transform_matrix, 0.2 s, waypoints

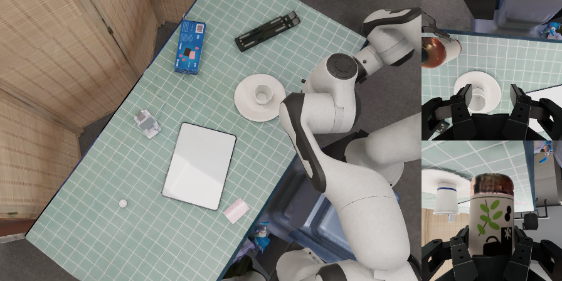R 267 -319 134, 35 87 -35, -92 39 4, 56. L 310 -187 282, 0 2 -100, -7 100 2, 55. Camera 388 215 1371, 10 -14 -99, -84 -55 0
right matrix: -0.171 -0.919 0.354 0.267 -0.311 0.391 0.866 -0.319 -0.935 0.038 -0.353 0.134; gripper: 0.056
left matrix: -0.997 -0.075 0.002 0.310 -0.074 0.997 0.024 -0.187 -0.004 0.023 -1.000 0.282; gripper: 0.055

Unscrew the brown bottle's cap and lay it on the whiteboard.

right matrix: -0.136 -0.916 0.376 0.281 -0.312 0.400 0.862 -0.332 -0.940 -0.001 -0.340 0.116; gripper: 0.016
left matrix: -0.999 -0.049 -0.003 0.314 -0.049 0.999 -0.001 -0.207 0.003 -0.001 -1.000 0.279
